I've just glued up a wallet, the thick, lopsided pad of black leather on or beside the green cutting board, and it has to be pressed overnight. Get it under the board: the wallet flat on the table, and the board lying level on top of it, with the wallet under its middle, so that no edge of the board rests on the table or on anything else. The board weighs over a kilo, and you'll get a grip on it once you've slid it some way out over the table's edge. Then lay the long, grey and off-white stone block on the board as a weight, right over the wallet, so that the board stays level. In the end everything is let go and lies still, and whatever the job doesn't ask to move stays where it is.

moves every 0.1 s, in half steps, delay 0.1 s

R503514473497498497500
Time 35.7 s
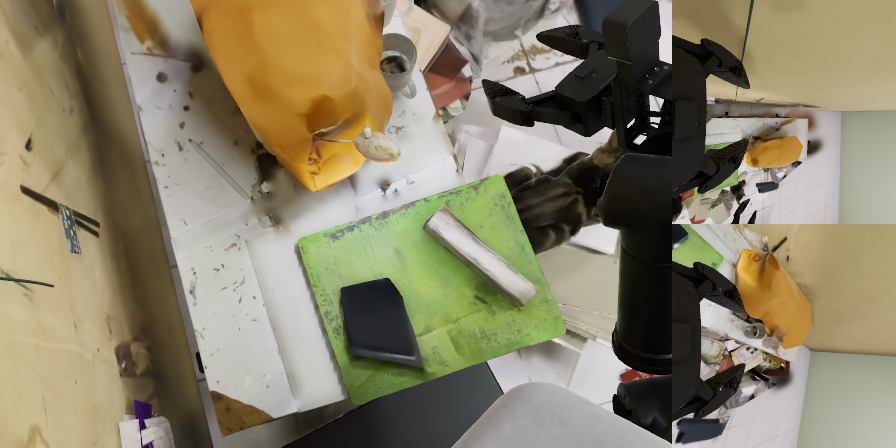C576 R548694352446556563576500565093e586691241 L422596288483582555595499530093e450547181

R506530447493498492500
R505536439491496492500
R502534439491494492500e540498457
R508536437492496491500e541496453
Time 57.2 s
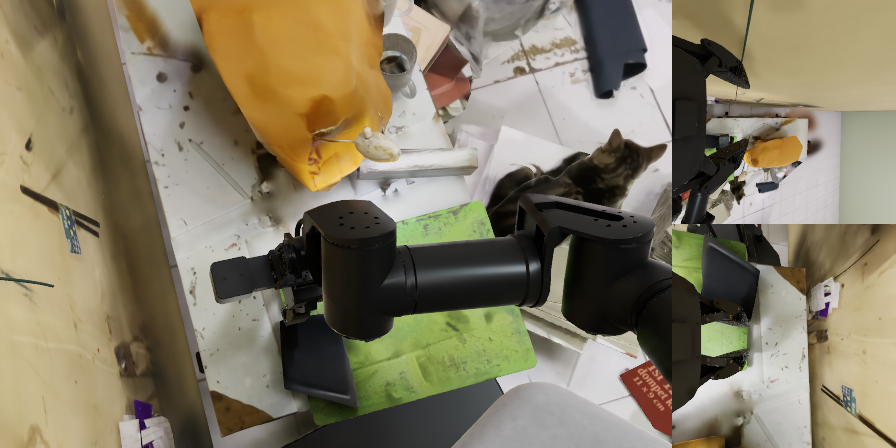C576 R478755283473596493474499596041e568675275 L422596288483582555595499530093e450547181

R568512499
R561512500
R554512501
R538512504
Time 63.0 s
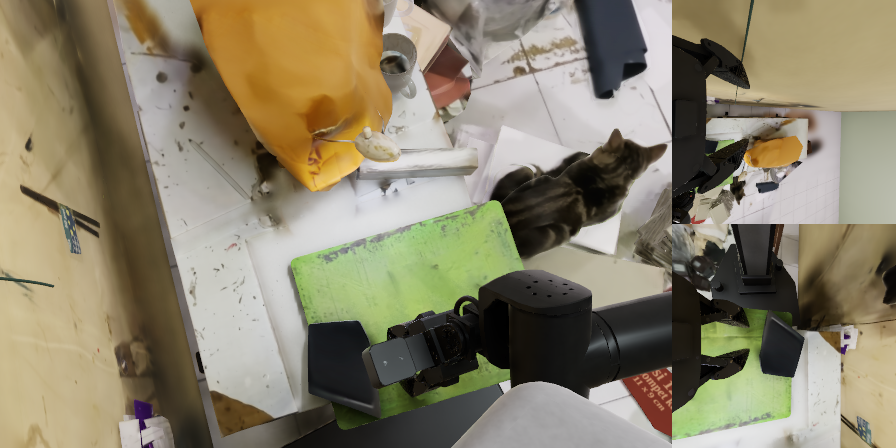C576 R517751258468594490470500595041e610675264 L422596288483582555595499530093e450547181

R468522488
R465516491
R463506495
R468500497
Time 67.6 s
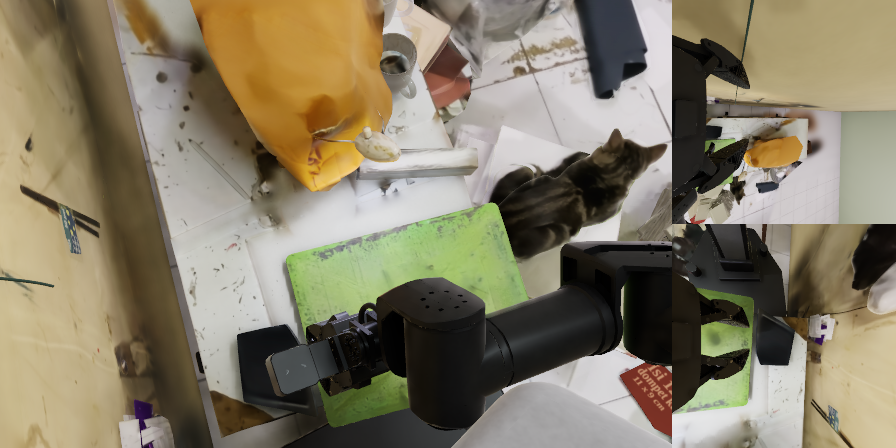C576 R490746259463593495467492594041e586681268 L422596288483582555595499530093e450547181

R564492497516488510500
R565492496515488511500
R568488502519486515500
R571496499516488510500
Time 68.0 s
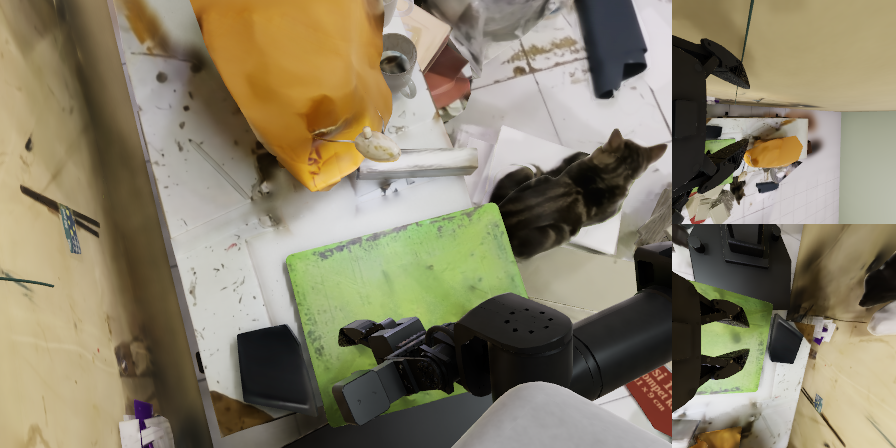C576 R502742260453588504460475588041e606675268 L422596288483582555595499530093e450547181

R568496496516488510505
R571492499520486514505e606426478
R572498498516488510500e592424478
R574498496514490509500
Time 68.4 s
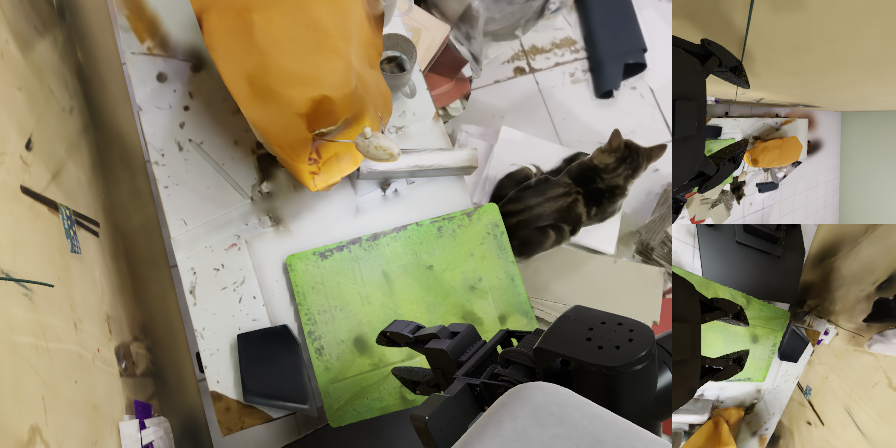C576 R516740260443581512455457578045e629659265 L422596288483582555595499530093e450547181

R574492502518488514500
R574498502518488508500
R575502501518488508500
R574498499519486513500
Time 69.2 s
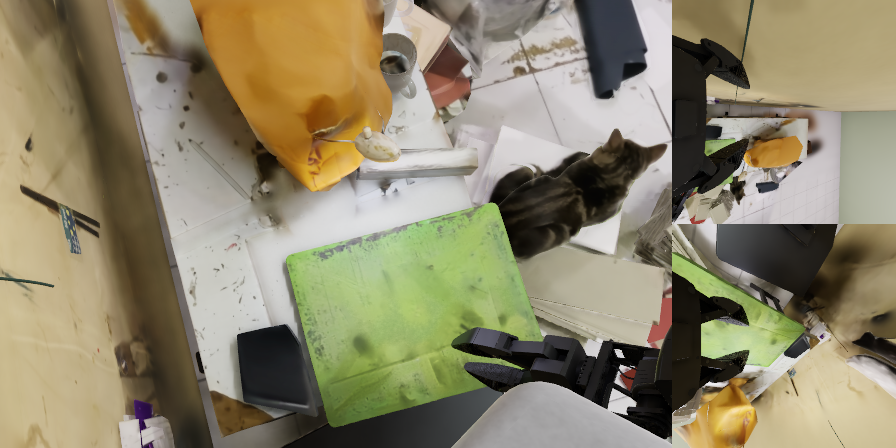C576 R539736260425563520456429555048e645632262 L422596288483582555595499530093e450547181

R556514488516504510500
R553506485526512520500
R565522464526516517505
R559522461524516519505
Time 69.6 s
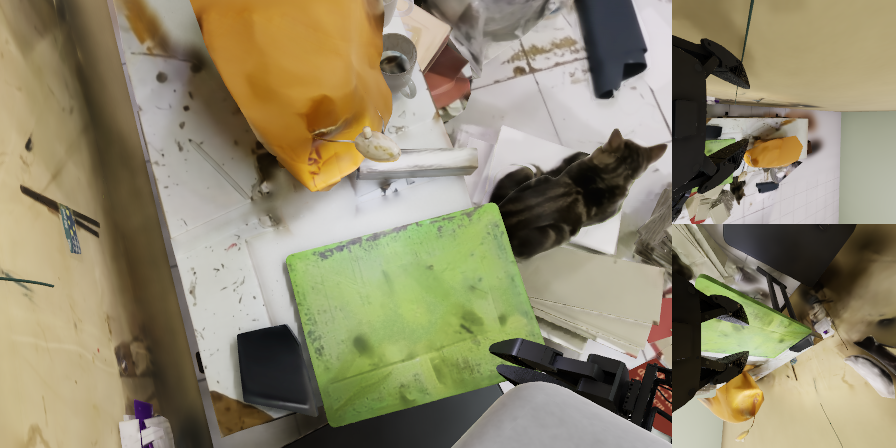C576 R552738259419546537469414541051e645636258 L422596288483582555595499530093e450547181

R555524457524514519506
R556526461526516517500
R551528461524516519500
R548528463526514520500
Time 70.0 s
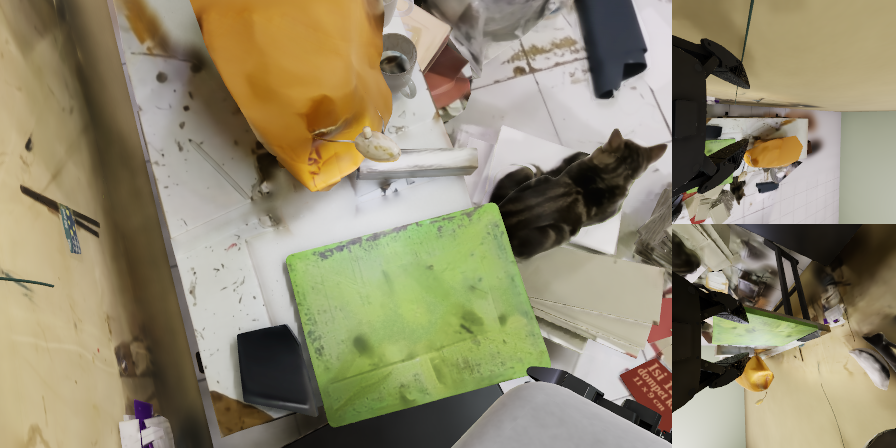C576 R562741253419527552486405528057e643649250 L422596288483582555595499530093e450547181

R530540479529508517500e469580426
R511548491528504513500e464574428
R507532502519504507500
R501526504512500505500
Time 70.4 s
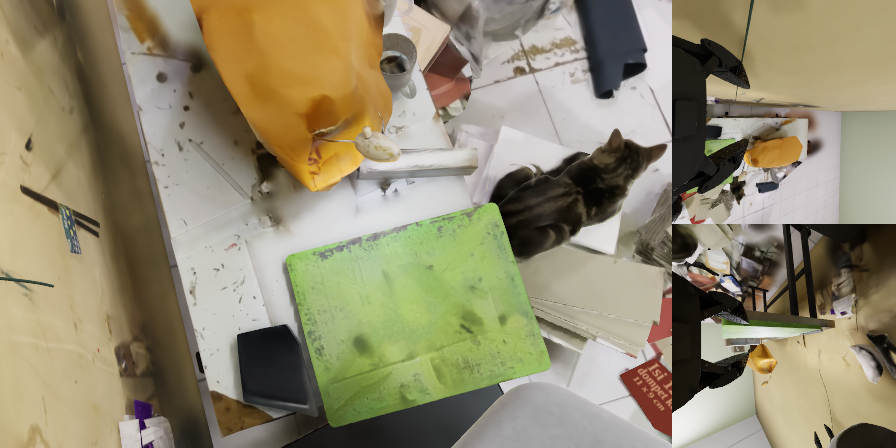C576 R567748248420506560499400509057e636665237 L422596288483582555595499530093e450547181

R495522507512498505500
R491520511512498505500
R492516507510498505500e482522468
R495514507508500503500e487516467
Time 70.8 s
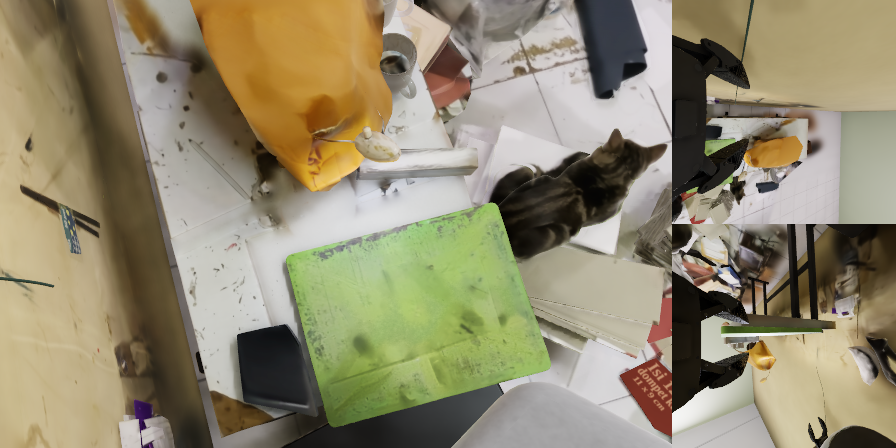C576 R565752249418498558504400502057e631671233 L422596288483582555595499530093e450547181

R504514507506502500500
R498512504507500502500
R495510507508500503500
R494510505505500503500
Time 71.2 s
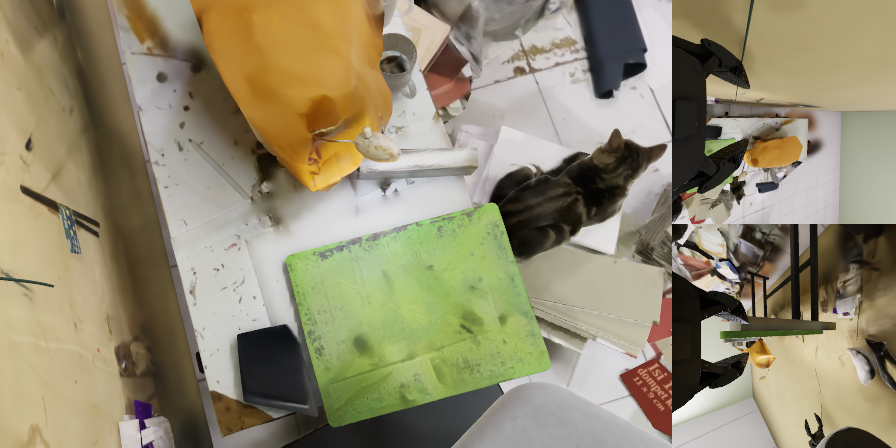C576 R565755250419494558505400498057e628674229 L422596288483582555595499530093e450547181

R500506506
hold
hold
hold
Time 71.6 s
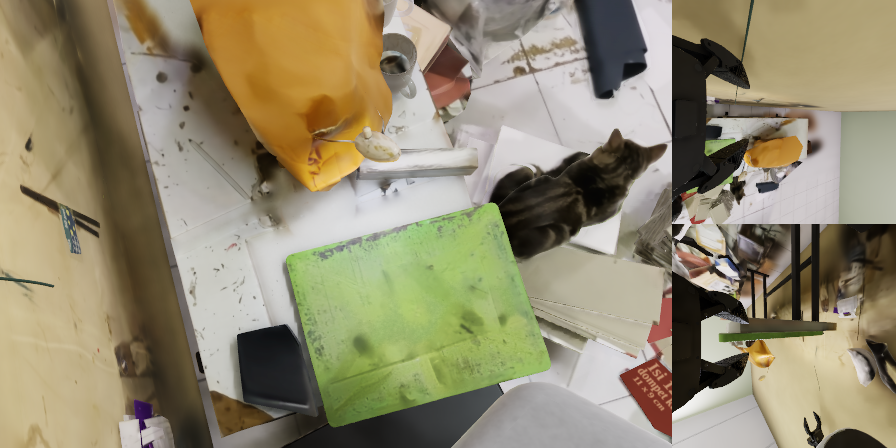C576 R565756250419493558506400496057e626676228 L422596288483582555595499530093e450547181

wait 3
R481500514500500500491
R466500525500500500491
R464496529501500502493
R480498517
R483500515502500499488e501500489
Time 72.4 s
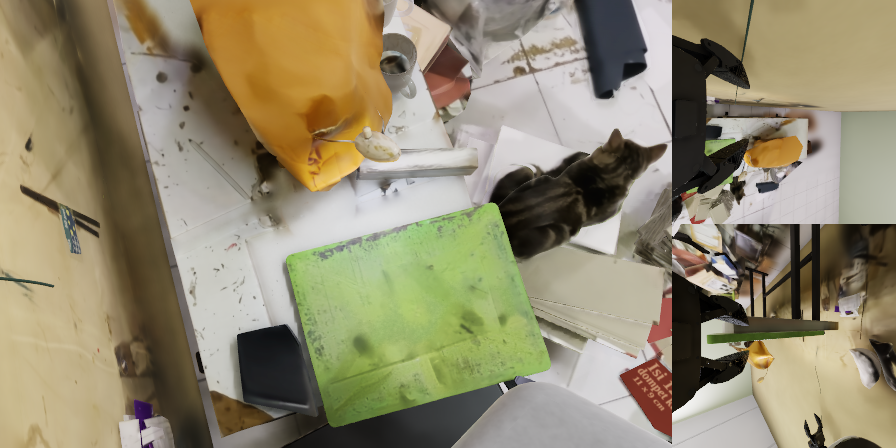C576 R559756254419493558506400497049e625676228 L422596288483582555595499530093e450547181

R482500516502500499488e501498486
R486498518501502502491
R486500512
R487502509
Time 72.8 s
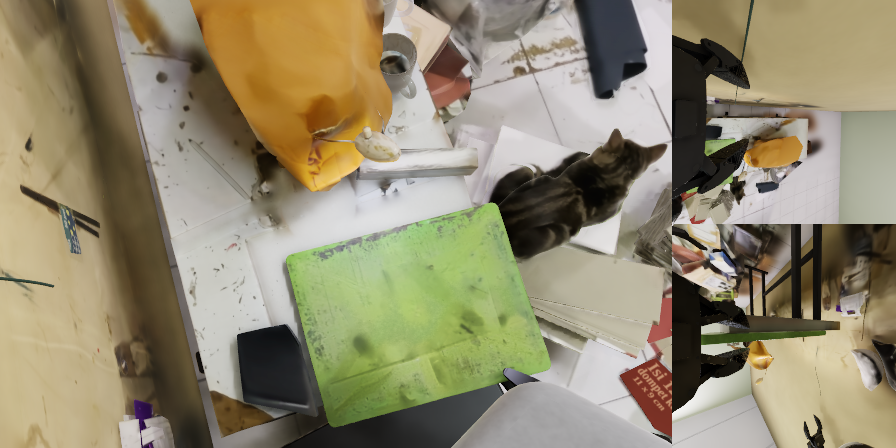C576 R556756257419493558506400496037e625677227 L422596288483582555595499530093e450547181

R488500511
R488500511
R488498511e501498489
R489500509e501498486
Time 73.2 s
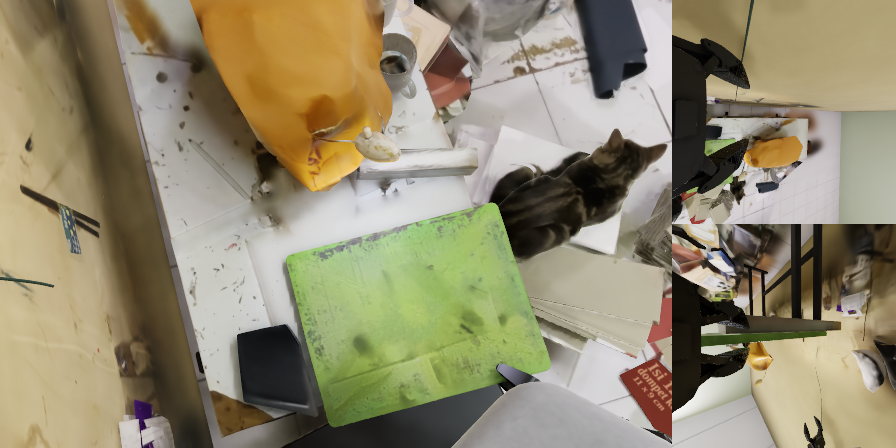C576 R554756258418493557506400496037e625677228 L422596288483582555595499530093e450547181

R500500506499502498463
R501500502499502498463
R501500502500500500474
R501498502501500502483
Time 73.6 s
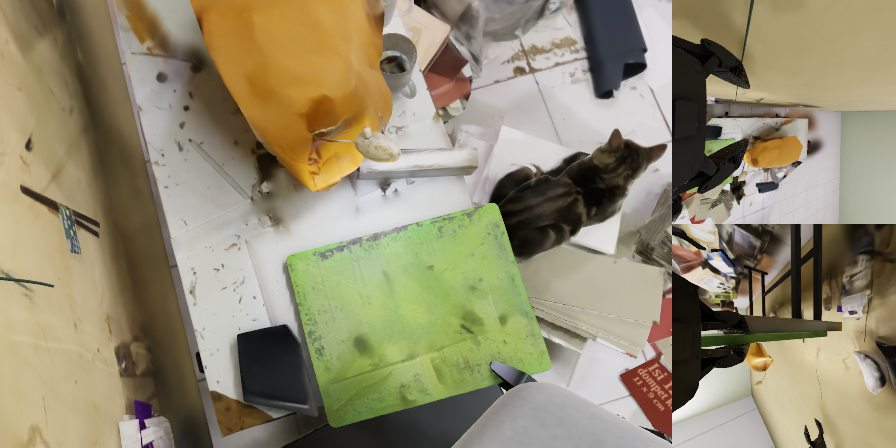C576 R553757259419494558505400497018e625677226 L422596288483582555595499530093e450547181

R500498503501500502483
R498498501500500500483
hold
hold
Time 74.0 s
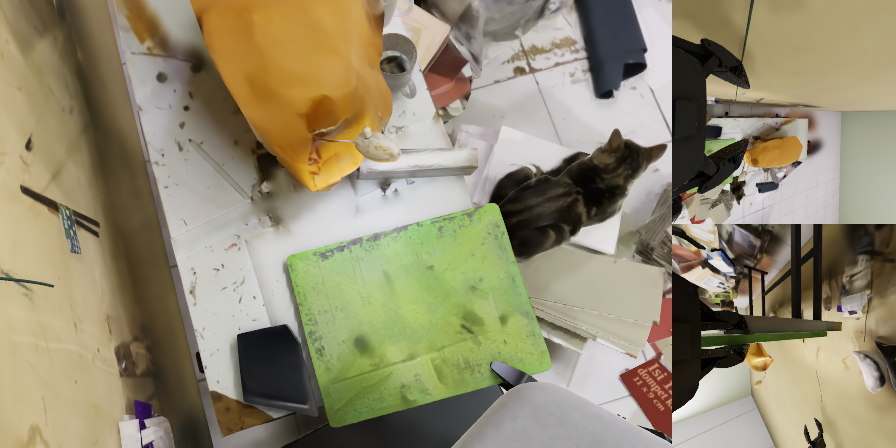C576 R553756259419494558505400497018e625677226 L422596288483582555595499530093e450547181

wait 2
R510498494
R521498487
R518498487
R515498487
R517500485
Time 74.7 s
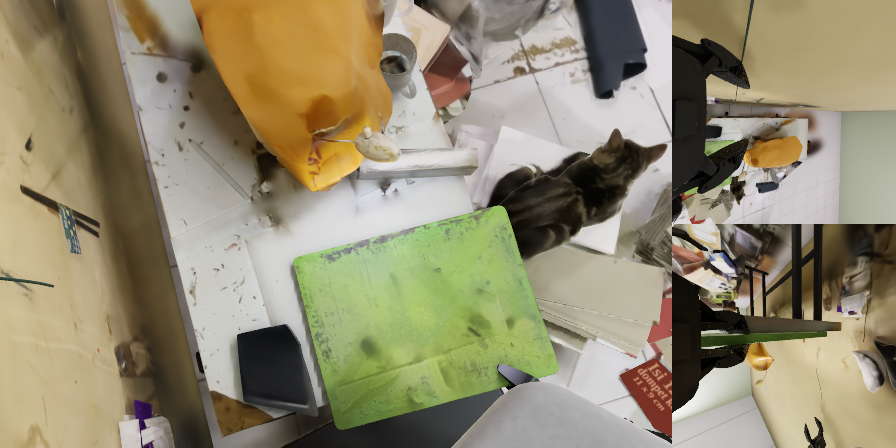C576 R556756257419494558505400496018e626676225 L422596288483582555595499530093e450547181

R518500484e501498480
R509498489e500498479
R508498491
R511500491
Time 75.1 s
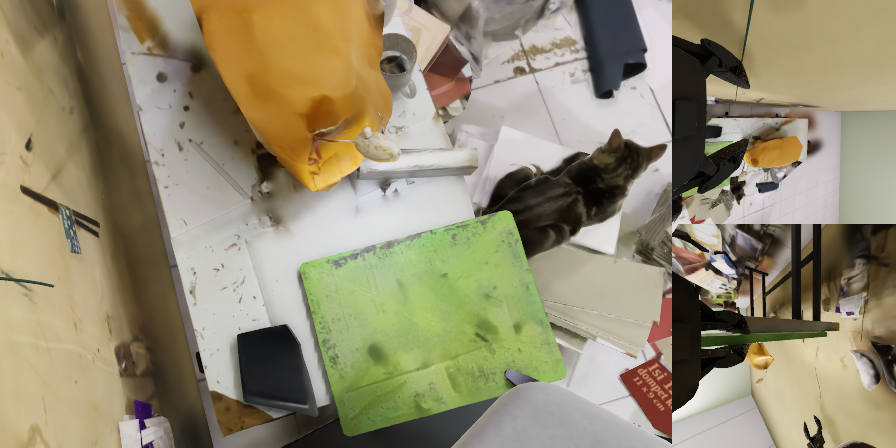C576 R558756255419494558505400496018e626676223 L422596288483582555595499530093e450547181

R512500489
R511500488
R509498489
R506498492500500500514
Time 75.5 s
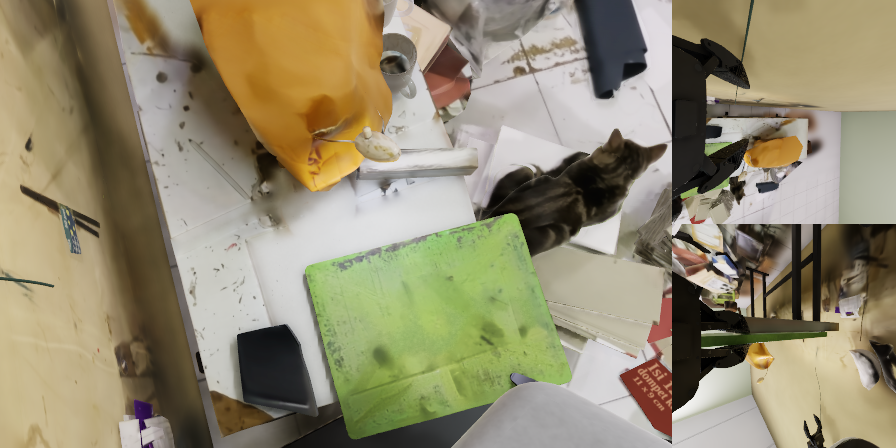C576 R560756254419494558505400496018e626675222 L422596288483582555595499530093e450547181

R503500495500500500512e499500487
R502500496500500500509e498500489
R503506497
R503506497
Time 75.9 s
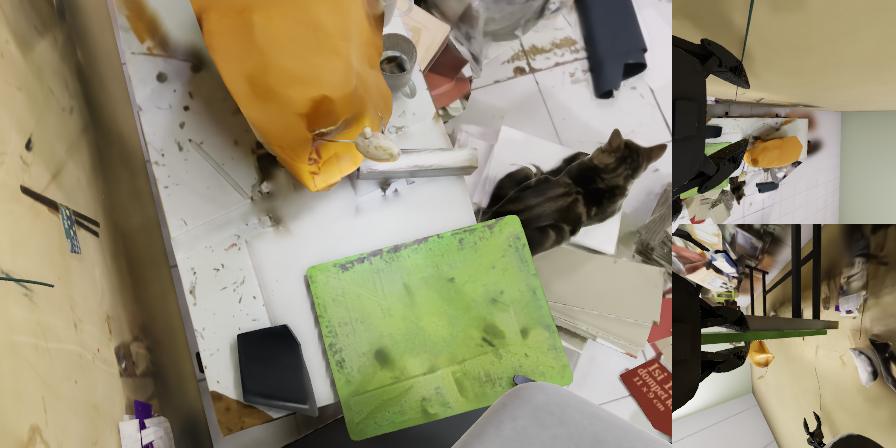C576 R560755254419492558506400496028e626675221 L422596288483582555595499530093e450547181

R503506497
R502504496
R502504496
R502502499
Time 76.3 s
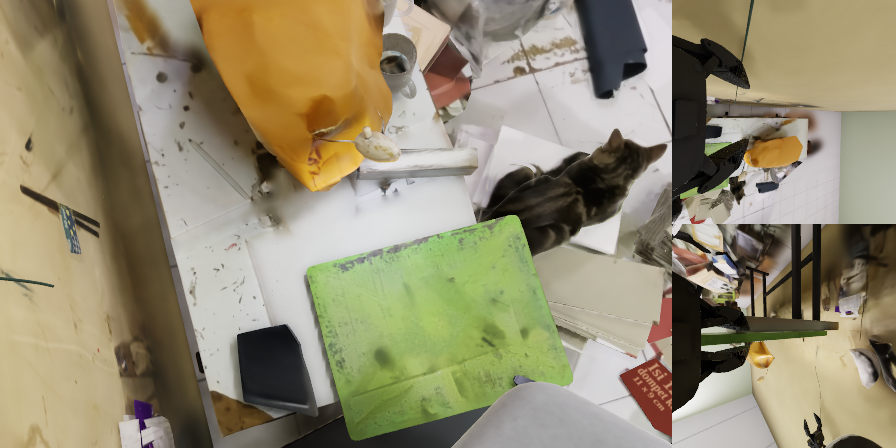C576 R561756253419493558505400496028e626675221 L422596288483582555595499530093e450547181

hold
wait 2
R487500509
R478500517
R477496520
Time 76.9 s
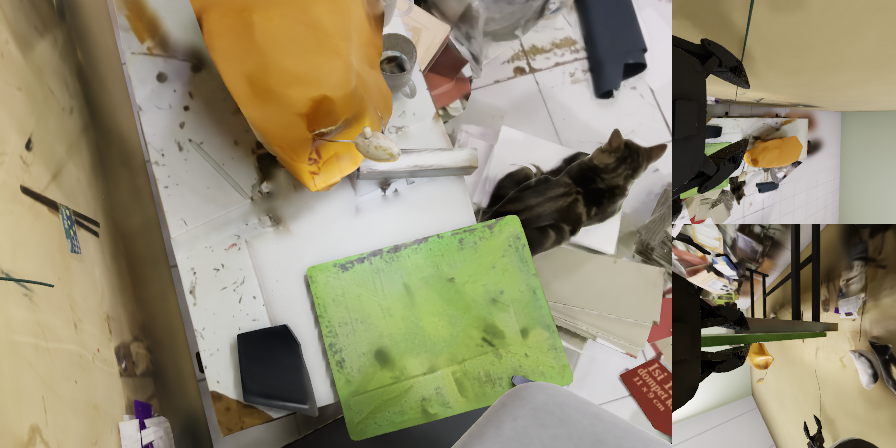C576 R559757254419494558505400497028e626675221 L422596288483582555595499530093e450547181

R488498513
R491498511
R489500512
R489498512e496502490
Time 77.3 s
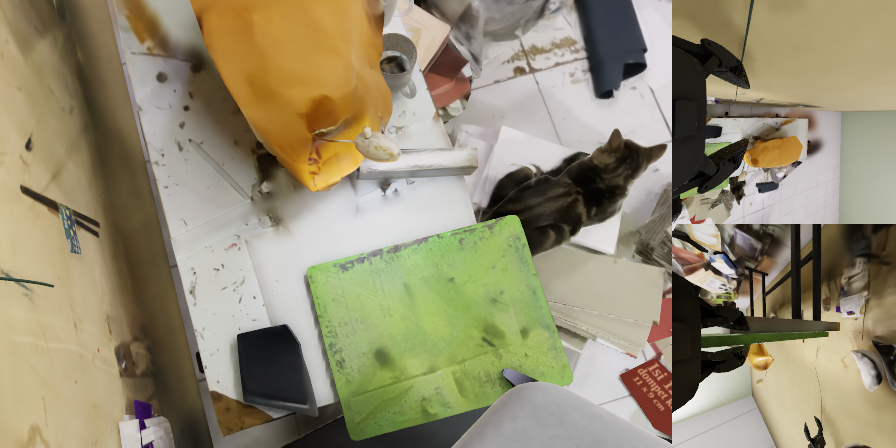C576 R556756256419494558505400497028e626676221 L422596288483582555595499530093e450547181

R489498512501502502500e495502488
R494500511
R489500509
R492500509
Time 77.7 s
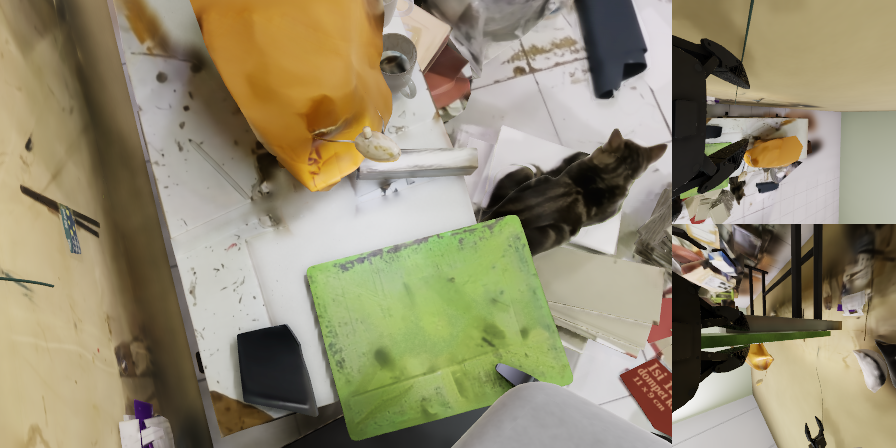C576 R554756258419493558506400496028e625676220 L422596288483582555595499530093e450547181

R495498507500500500472
R500500503500500500472
R503500503502500499482
R501496502501502502483
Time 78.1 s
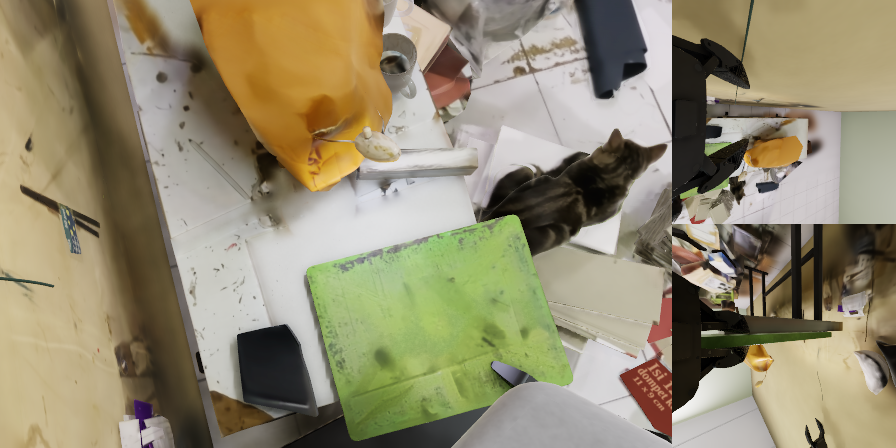C576 R553757259419494558505400497018e625676221 L422596288483582555595499530093e450547181

R501496502501502502483
R501498502501500502483
hold
hold
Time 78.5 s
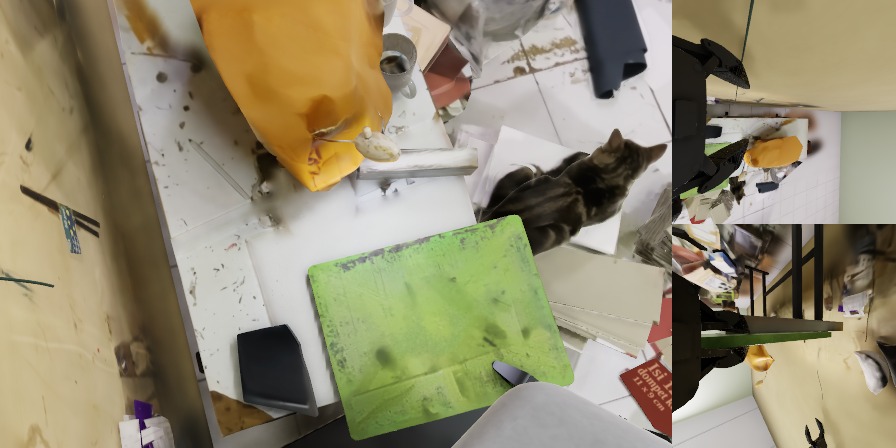C576 R554757259419494558505400496018e625676221 L422596288483582555595499530093e450547181

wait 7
R498482501
R498468501
R500456500
R497452500
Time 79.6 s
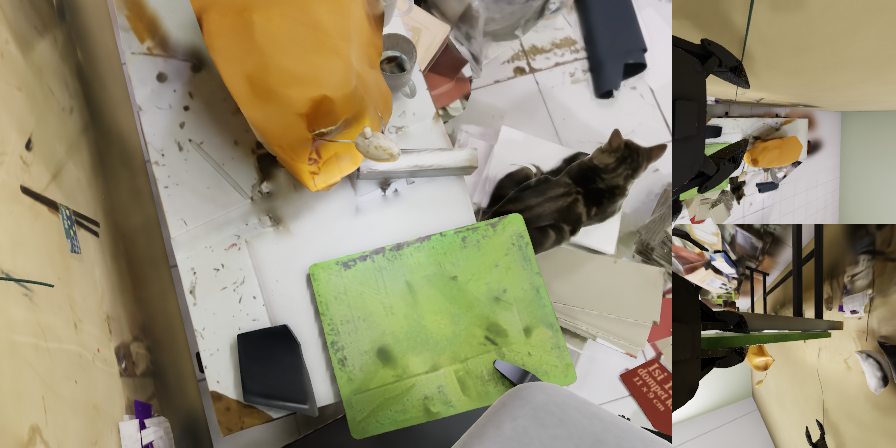C576 R554753259419495559504400497018e629673221 L422596288483582555595499530093e450547181

R496452498
R497454500
R497468500
R497482500
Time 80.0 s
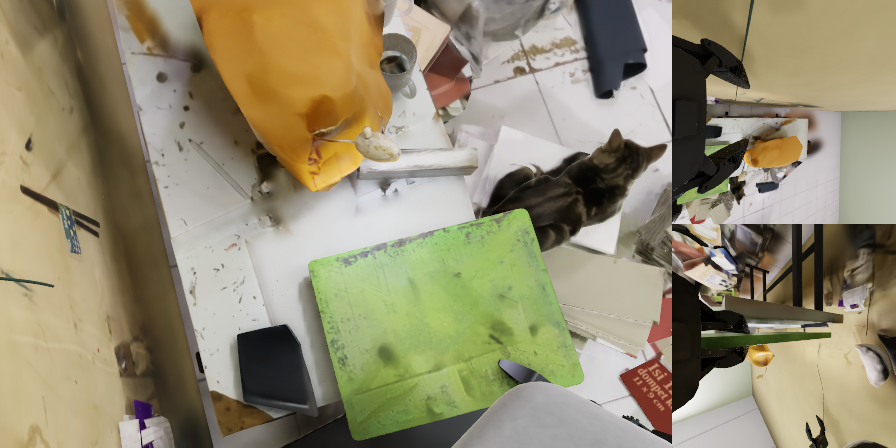C576 R554746259419495559505400497018e633669221 L422596288483582555595499530093e450547181

R497490500
R496490501
R497490503
R497490500
R499494498e501498492
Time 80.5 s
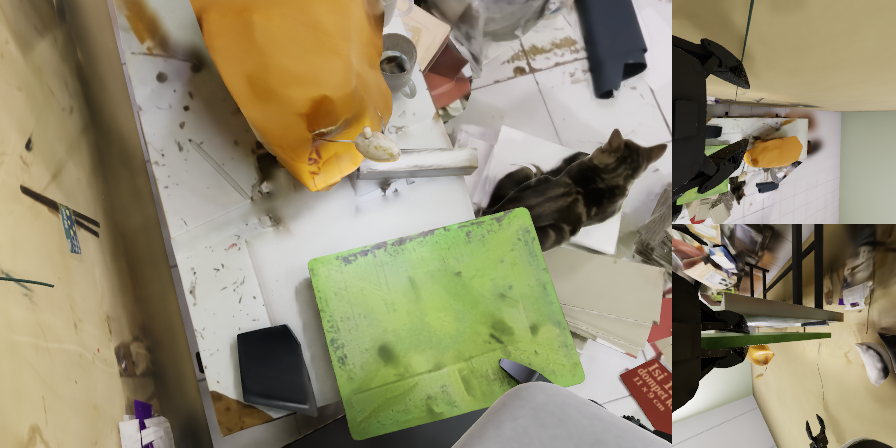C576 R554746259419494559505400497018e634668221 L422596288483582555595499530093e450547181

R499496498
hold
hold
hold
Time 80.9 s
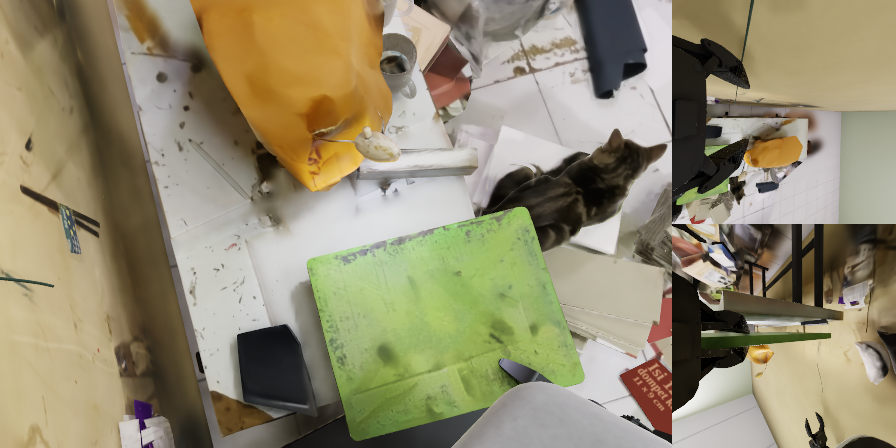C576 R554745259419493559505400496018e634668220 L422596288483582555595499530093e450547181

hold
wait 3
R471500491
R443500484
R450498485
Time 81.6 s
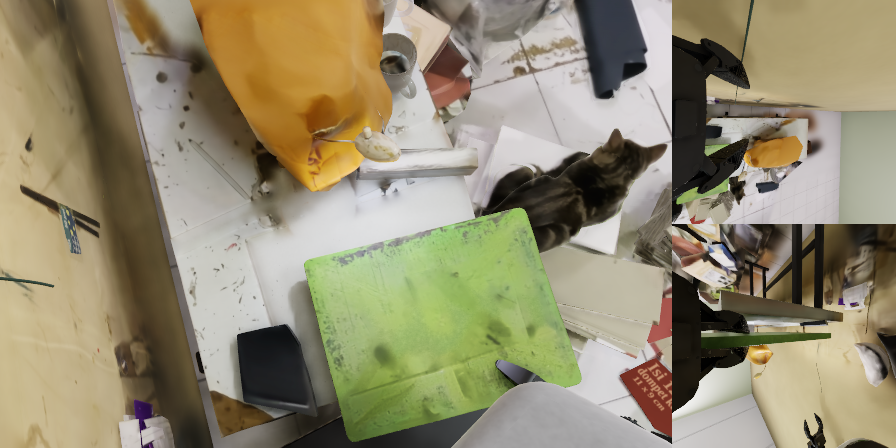C576 R549746257419494559504400496018e632669219 L422596288483582555595499530093e450547181

R448494487
R440500486
R426498480498498501490
R425494478
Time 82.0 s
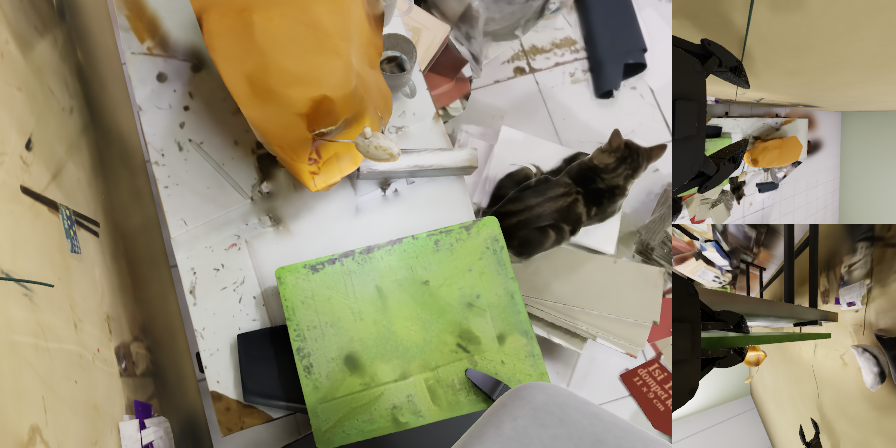C576 R537746254419494558505400496018e628673216 L422596288483582555595499530093e450547181

R428498481
R429496483501498502490
R428496478
R428500478
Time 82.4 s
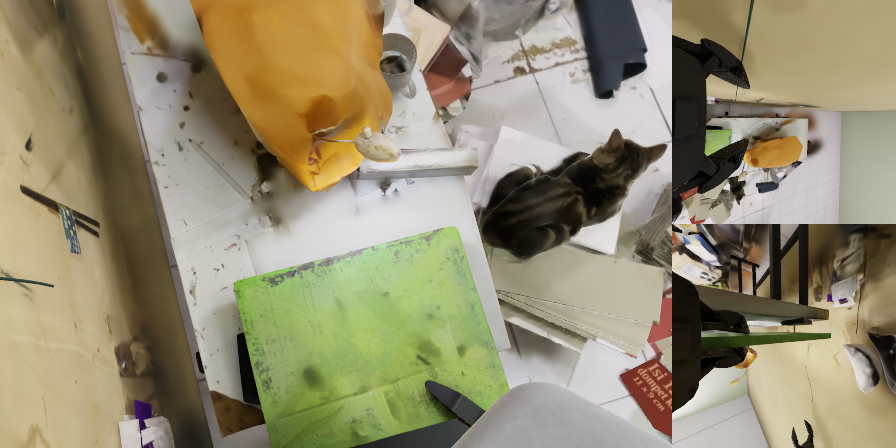C576 R524746251418493557505400496018e622677213 L422596288483582555595499530093e450547181

R431500479497498500490
R426498477
R426498477
R428496478501496502490
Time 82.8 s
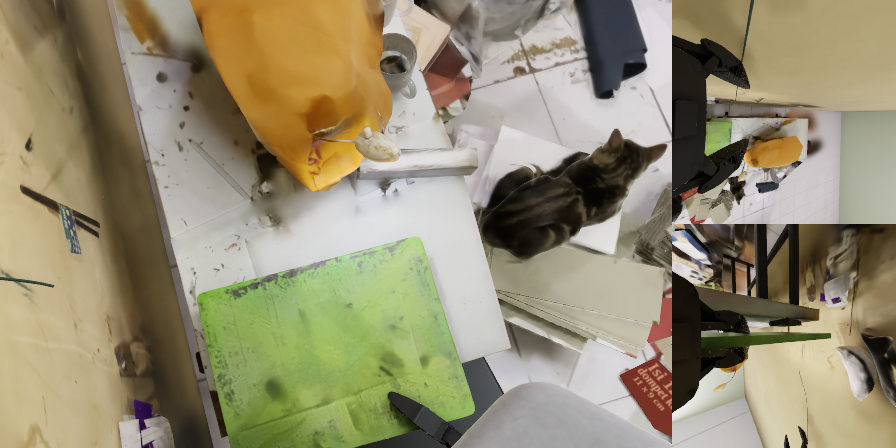C576 R510746247418494557505400497018e614681210 L422596288483582555595499530093e450547181

R429496477
R433498479
R440498481
R450496483
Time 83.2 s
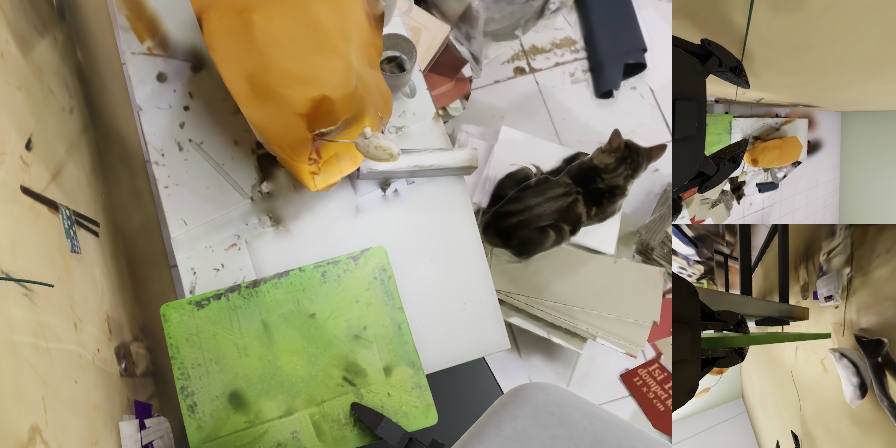C576 R498746243418494556505400496018e606685208 L422596288483582555595499530093e450547181

R467508489
R479516492
R485516492
R488510495
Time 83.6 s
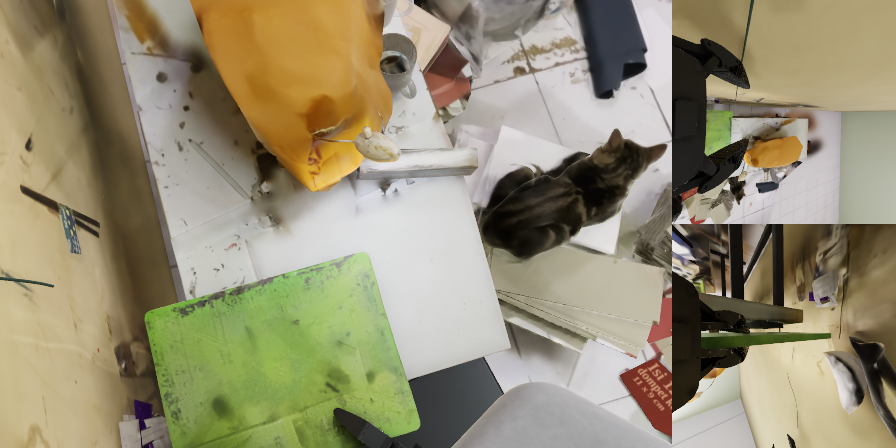C576 R495750242417495556504400497018e601686207 L422596288483582555595499530093e450547181

R490506498
R492506499
R493508498e489508515
R492508497e488508516
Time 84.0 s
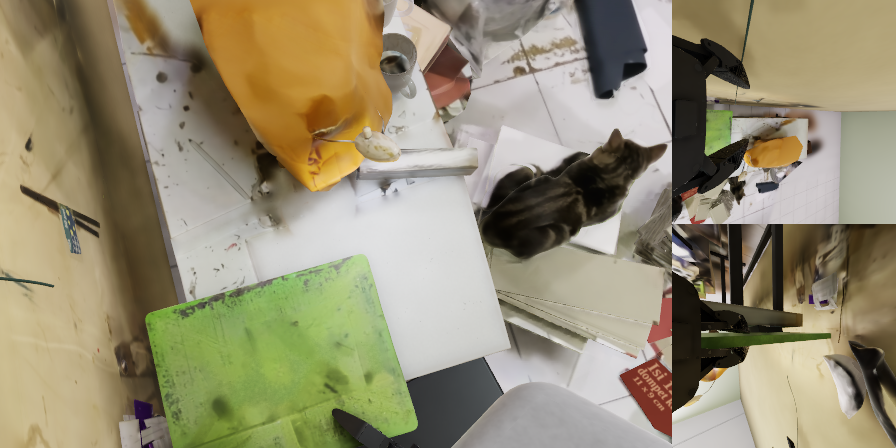C576 R494752242417494556505400497018e598687208 L422596288483582555595499530093e450547181

R492508497
R493506495
R493502495
R493502495
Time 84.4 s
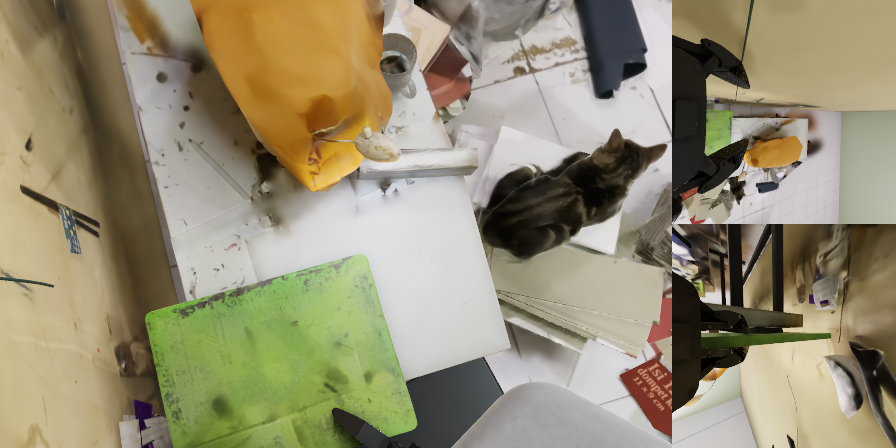C576 R494753242417493556506400495018e597688210 L422596288483582555595499530093e450547181

R493502495
R493502495
R493502495
R493502495
R493502495
R495502497
R496502495
R496502495
R496502495
R496502495
R496502495
R497502497
R497502497
R497502497
R499502496
R499502496
R499502496497498500514
R499502496497498500514
R500502497500498500511
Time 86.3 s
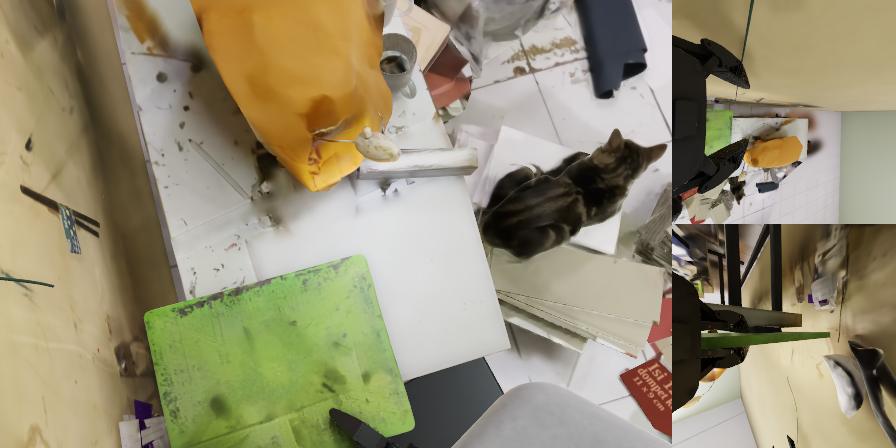C576 R492751241417492555507400496026e596688210 L422596288483582555595499530093e450547181

R508512503
R508512503
R507508502
R507506502
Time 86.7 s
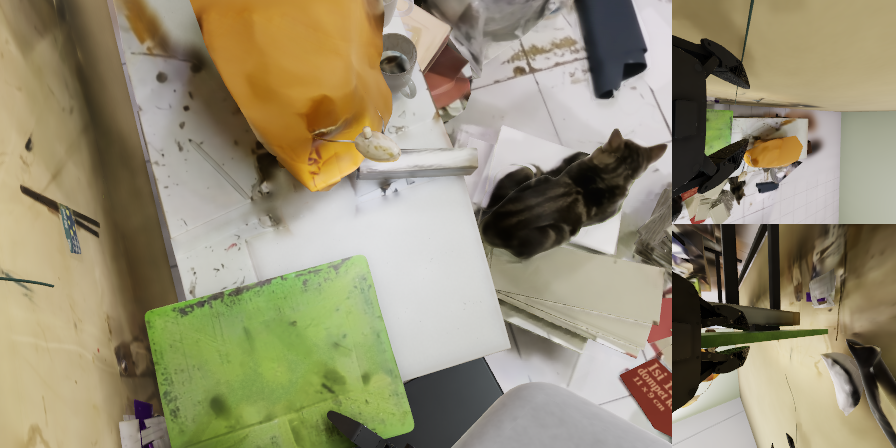C576 R492752241417492555507400496030e596688210 L422596288483582555595499530093e450547181

R505506503
R503504503
hold
hold
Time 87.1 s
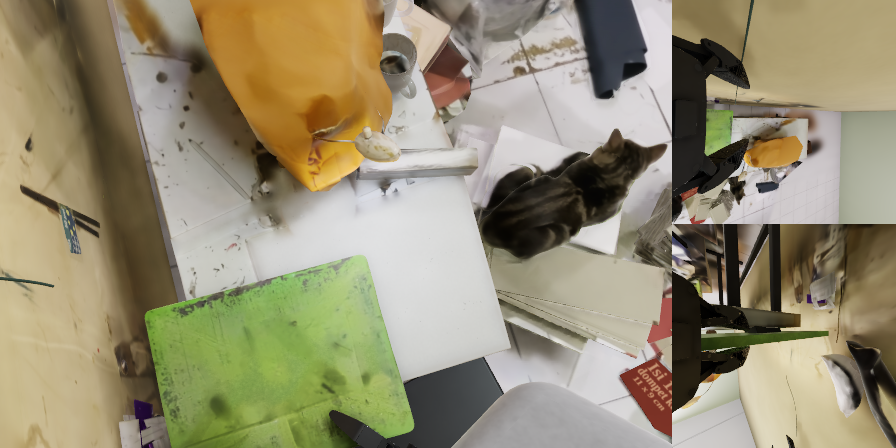C576 R493753242417493555506400496030e598688210 L422596288483582555595499530093e450547181

hold
R526500488497494497506
R553500472496488493506
R565502464496484490505
R559498461496484493508
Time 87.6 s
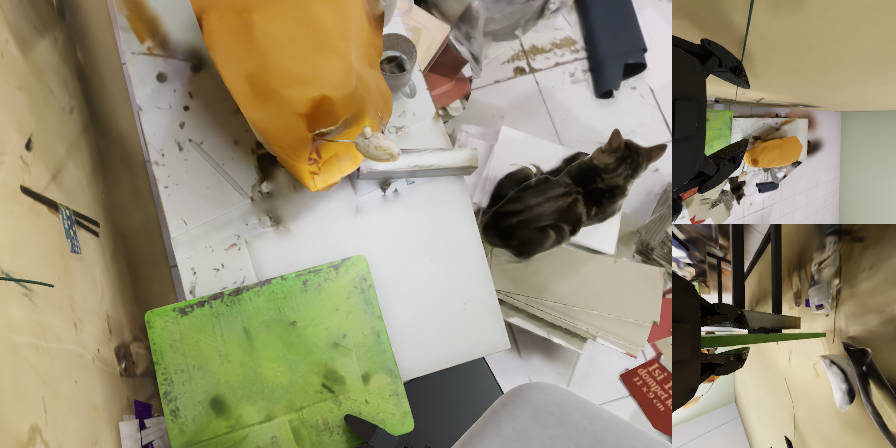C576 R501753238413498549502400498035e606685212 L422596288483582555595499530093e450547181

R562498464495484494507
R559502464495484494505
R561494470492486491506
R563484474489486491505
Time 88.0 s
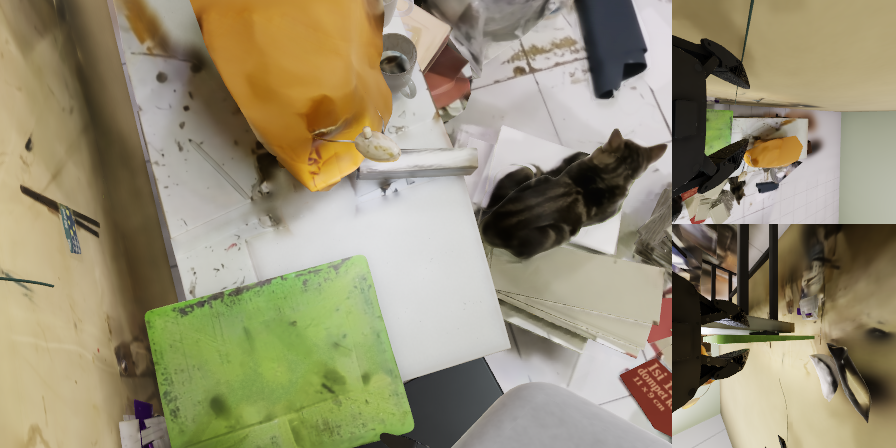C576 R512753233409503541498400501042e618680216 L422596288483582555595499530093e450547181

R552484478489490494500
R553464496478496490500
R559440507467500487500
R563434520465502488500
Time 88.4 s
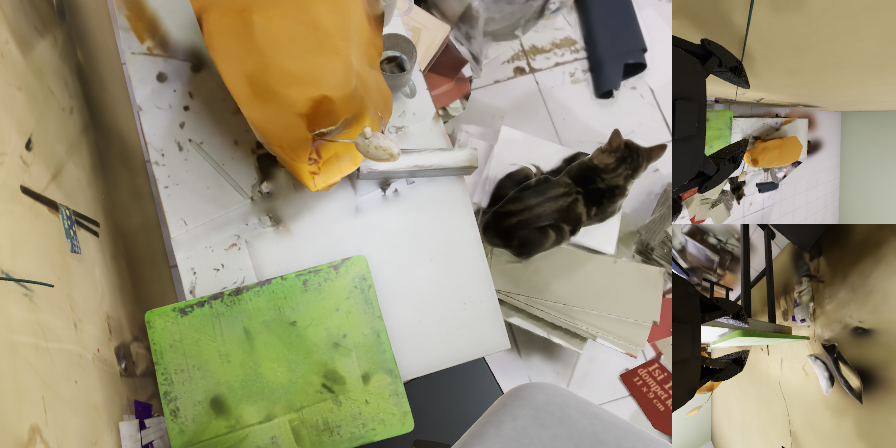C576 R526746232408518535488402518046e634667225 L422596288483582555595499530093e450547181

R555438526463502488500
R541452544467504487507
R528462556472508490507
R514474543481506493505
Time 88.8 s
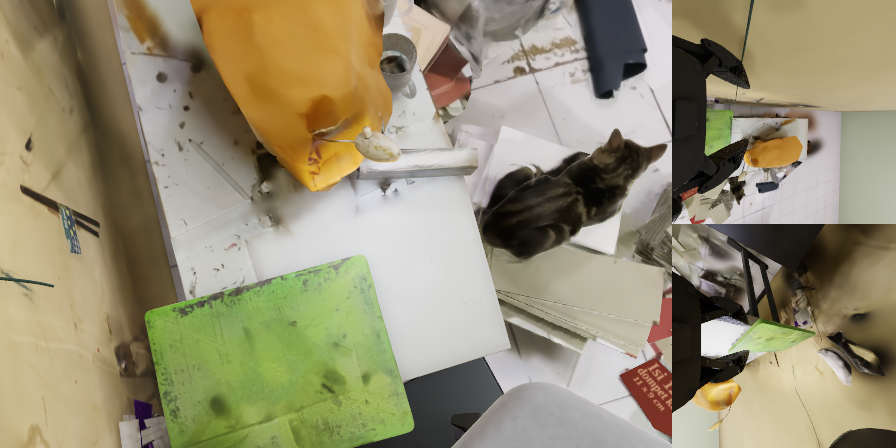C576 R535737240412534532481411542051e645650238 L422596288483582555595499530093e450547181

R507488547483506493505
R503494561481508493500
R499492575481508493500
R497492548489504496500
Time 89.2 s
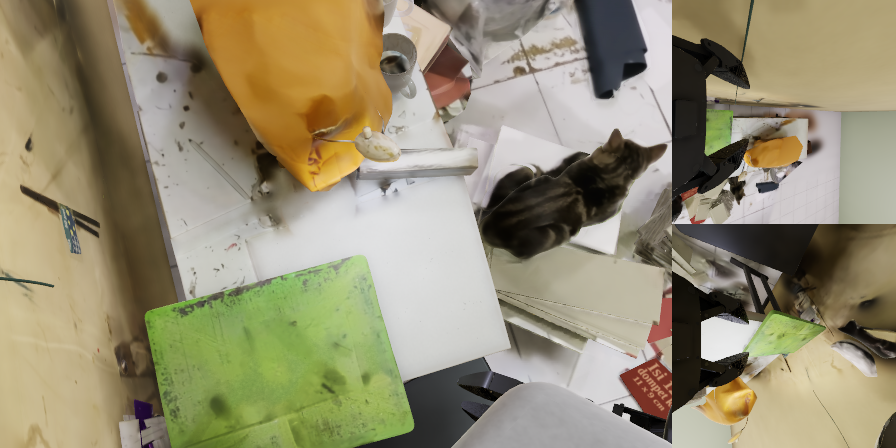C576 R537737250415543531479419555055e647643246 L422596288483582555595499530093e450547181

R497494548490504495500
R501500558482508492500
R498494579483508493500
R497494551489506496500
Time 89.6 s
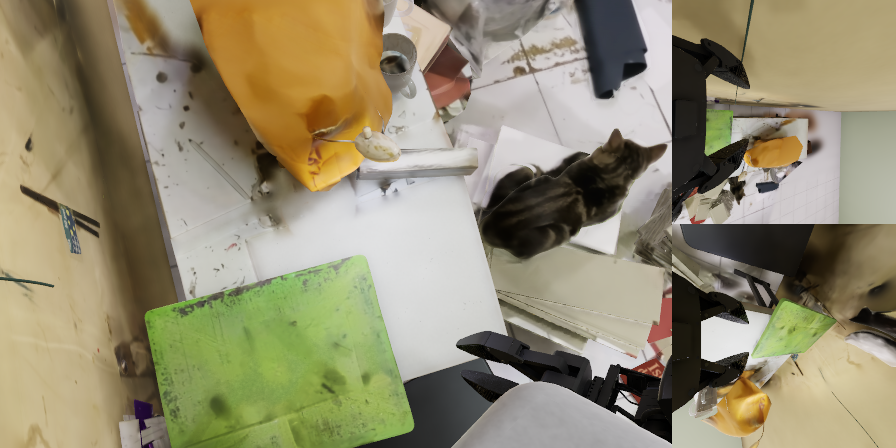C576 R537737263420552529478429567055e646638254 L422596288483582555595499530093e450547181

R498494552489506496507
R499500559481508493507
R499496581484508490505
R497492554490504495500
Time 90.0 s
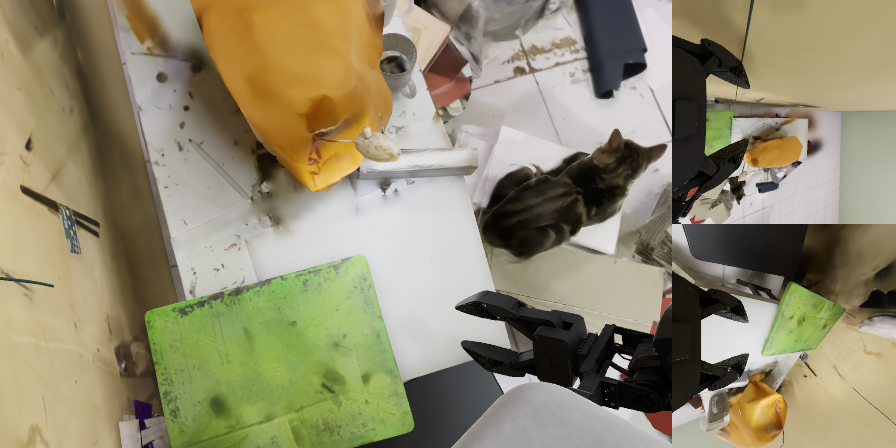C576 R538737275425560527479439576061e645634259 L422596288483582555595499530093e450547181

R497492554489504496500
R500502561482508492500
R500496582485510492500
R498496555490506495500
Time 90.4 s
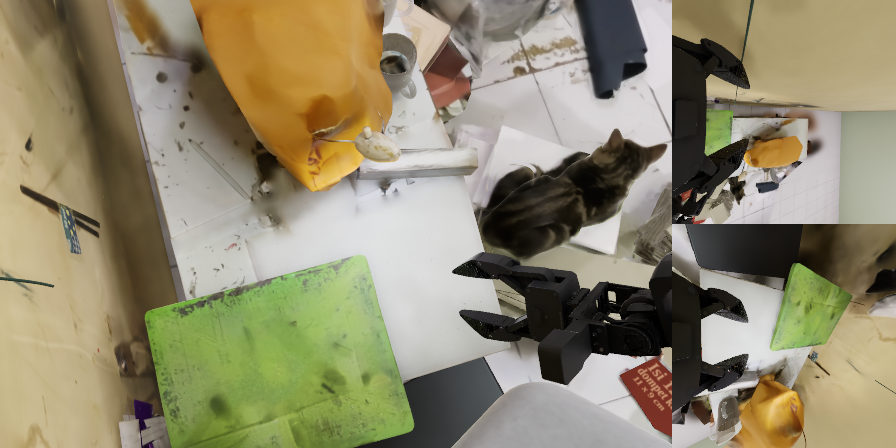C576 R537737286429566523480450584061e644631262 L422596288483582555595499530093e450547181

R499496557490504495507
R502500562481508493507
R499496584482510492506
R498496558490506495500
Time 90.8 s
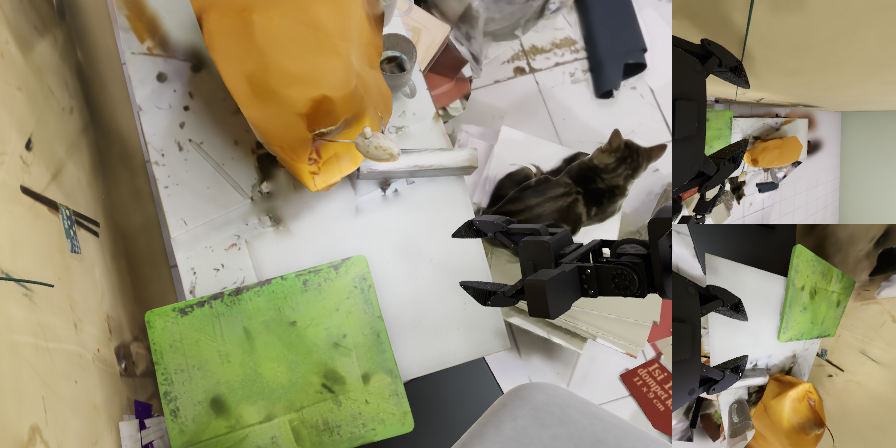C576 R538737298434573517482462591068e643633264 L422596288483582555595499530093e450547181

R498494558492508497500
R502500562482508492500
R498494582482510492500
R493492559490508498500e486542496
